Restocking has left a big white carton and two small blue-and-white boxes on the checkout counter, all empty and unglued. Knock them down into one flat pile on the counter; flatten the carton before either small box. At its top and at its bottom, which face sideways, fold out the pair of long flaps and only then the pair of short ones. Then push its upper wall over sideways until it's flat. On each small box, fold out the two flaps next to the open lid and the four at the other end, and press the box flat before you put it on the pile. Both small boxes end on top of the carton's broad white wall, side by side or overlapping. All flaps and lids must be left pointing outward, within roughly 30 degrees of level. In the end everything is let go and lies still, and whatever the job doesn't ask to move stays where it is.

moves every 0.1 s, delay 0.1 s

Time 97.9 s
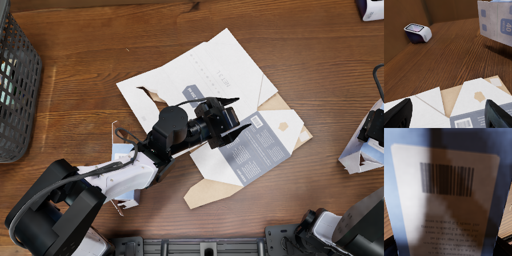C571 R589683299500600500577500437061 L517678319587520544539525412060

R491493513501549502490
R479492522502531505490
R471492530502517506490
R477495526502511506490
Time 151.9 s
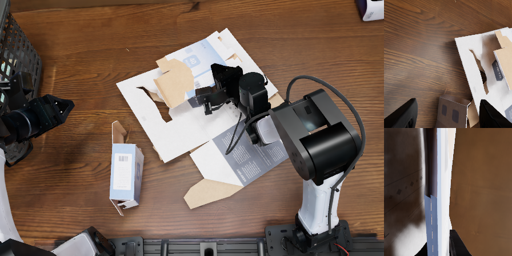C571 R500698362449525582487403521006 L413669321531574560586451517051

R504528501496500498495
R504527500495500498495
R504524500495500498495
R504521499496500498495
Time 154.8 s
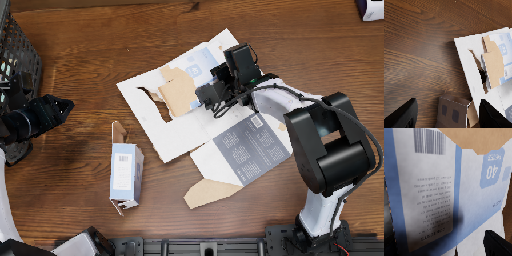C571 R506710354469582548460443572063 L413669321531574560586451517051

R512488475501497497500
R511491477502497499500
R510477477506498502500
R508459481512498506500
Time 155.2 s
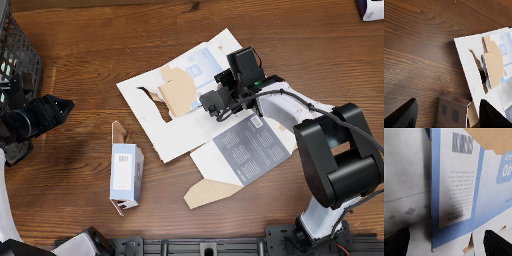C571 R510707347469582549459443571063 L413669321531574560586451517051

R500438482514497506500
R492430483513495504500
R481443474503492499500
R470453468496489495500
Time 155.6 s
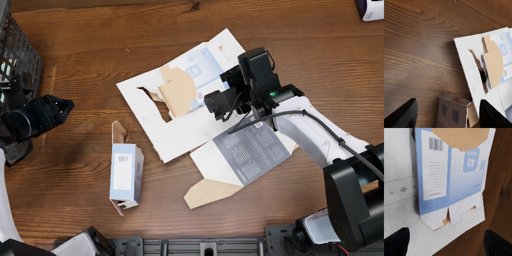C571 R510691342466577554460436566063 L413669321531574560586451517051

R473464480491509508500
R484473494488532522500
R496484498481550532500
R498488497476558537500
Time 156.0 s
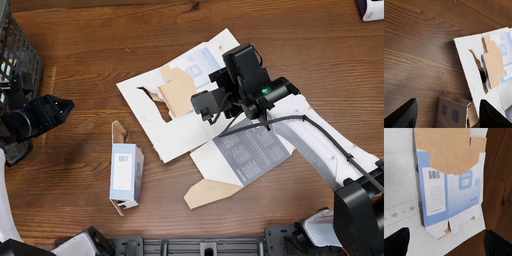C571 R503685338464580549480443580063 L413669321531574560586451517051

R498488497474562540500
R498489497473564541500
R499489497472565542500
R499489496472565542500
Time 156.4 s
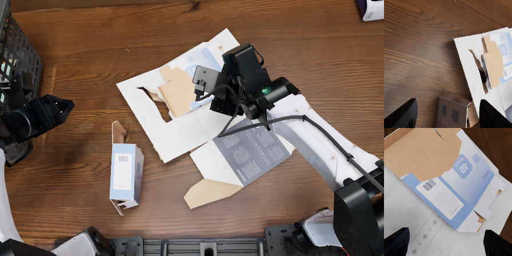C571 R503685338465580549550472582063 L413669321531574560586451517051

R488492485477551528500
R478494475482536514500
R469494469486523504500
R478491483494516501500
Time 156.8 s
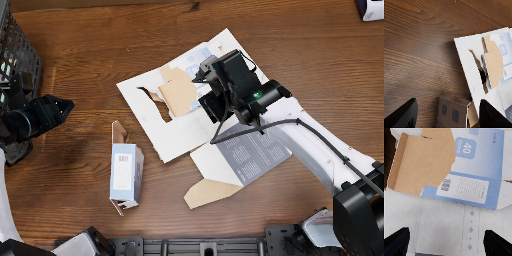C571 R495685329468585542582503557063 L413669321531574560586451517051

R480494484495515499500
R479495479493514496500
R471493473493513496500
R479492484497511498500
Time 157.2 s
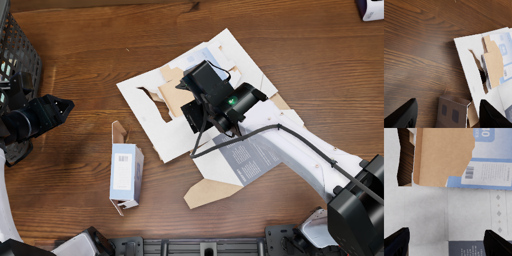C571 R489685322476590536587504548063 L413669321531574560586451517051

R480492484497512497500
R479492479495512496500
R470491473495512496500
R477491481497510498500
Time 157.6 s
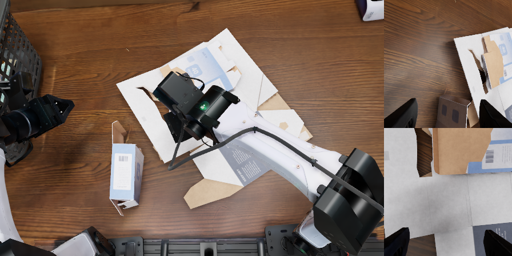C571 R481684314483594530591504540063 L413669321531574560586451517051

R478492482497511498500
R478492478495511497500
R471492472494510497500
R475493477496509499500
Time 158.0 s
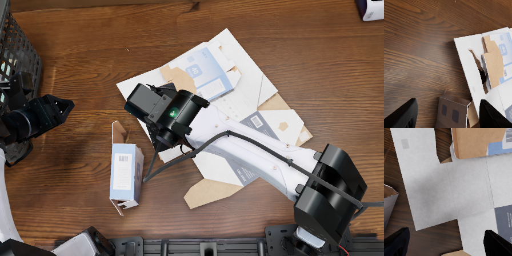C571 R473682306489596524595503532063 L413669321531574560586451517051

R475493476495510499500
R474493472494511497500
R468493468492511497500
R475496474494508499500
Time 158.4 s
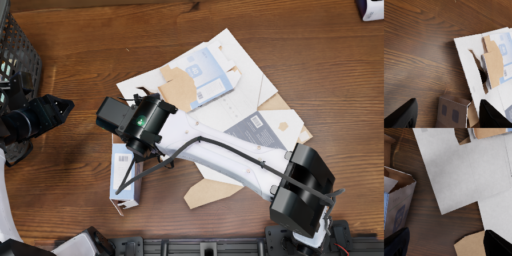C571 R465680298495598518597501523063 L413669321531574560586451517051

R474496477495509501500
R472493475494511502500
R467493472494511502500
R475497476495508501500
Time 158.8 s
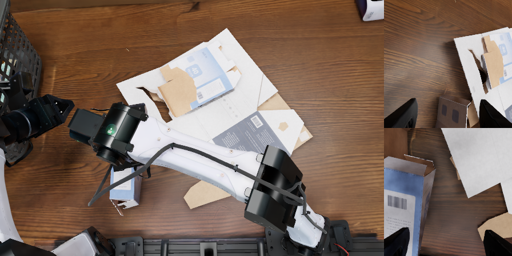C571 R454679291494599511599505512063 L413669321531574560586451517051

R480498478495507501500
R484497480496506501500
R484496480496505502500
R487498480496504501500
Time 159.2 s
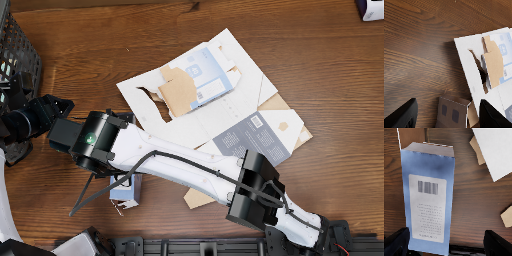C571 R448678287492599507600508506063 L413669321531574560586451517051

R490499482497503500500
R492499484498502499500
R494499485498501499500
R494499486498501499500
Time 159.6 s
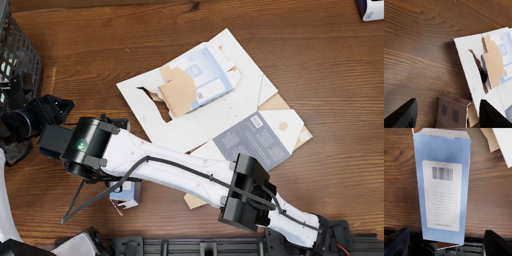C571 R445678284491599504600509502063 L413669321531574560586451517051

R495499487
R494500487499501499500
R496500488
R499500490
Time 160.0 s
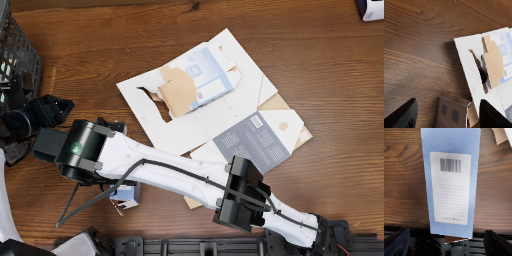C571 R443677282490599503599510499063 L413669321531574560586451517051

R501500492
R501500493
R501500493
R501500493
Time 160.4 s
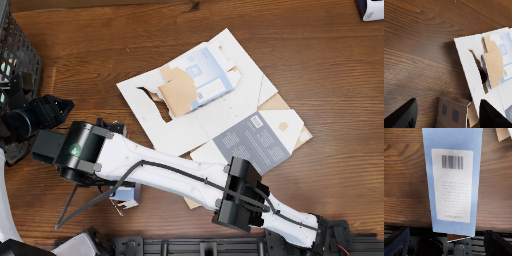C571 R443677281490599502599510499063 L413669321531574560586451517051

R500501495
R501501498
hold
hold
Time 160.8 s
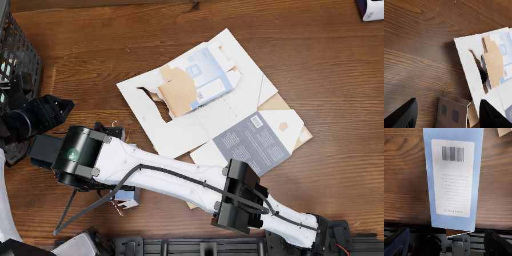C571 R443677280491600502600509500063 L413669321531574560586451517051

hold
R502515503500499497524
R502530504499499495524
R505543504498499492511
R505539505498499493500
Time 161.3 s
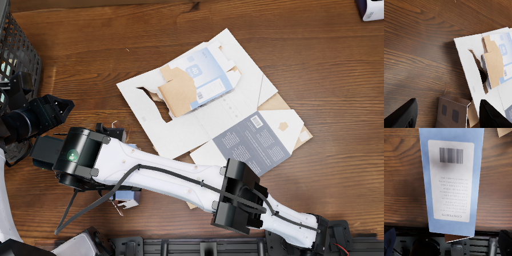C571 R443685280495600501600505500087 L413669321531574560586451517051

R506536505498498493500
R505530506499498495500
R504528505499497495500
R505526505499497495500
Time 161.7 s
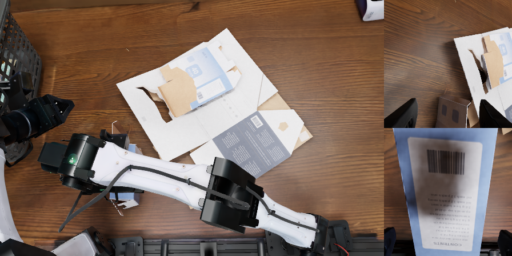C571 R444692280499600500600501501087 L413669321531574560586451517051

R505523505499497496500
R505520505499498496500
R504515505499498497500
R501506503500498499500
